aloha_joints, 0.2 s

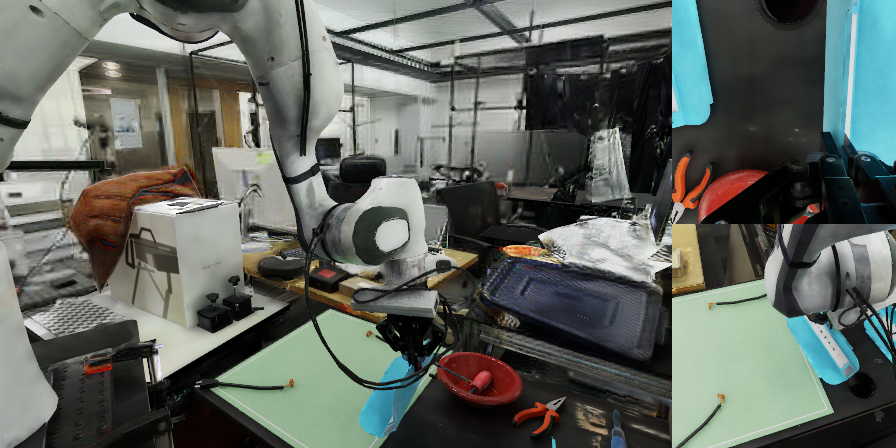R joints -14 42 0 -115 -22 162 -20, 585 -144 146, 6 -13 -99, -43 89 -14, 7. Camera 146 -540 552, 55 80 -23, 82 -57 -2
[-0.249, 0.740, 0.003, -2.007, -0.377, 2.825, -0.356, 0.07]

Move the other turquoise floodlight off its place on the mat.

[-0.324, 0.762, 0.018, -1.983, -0.384, 2.833, -0.449, 0.01]
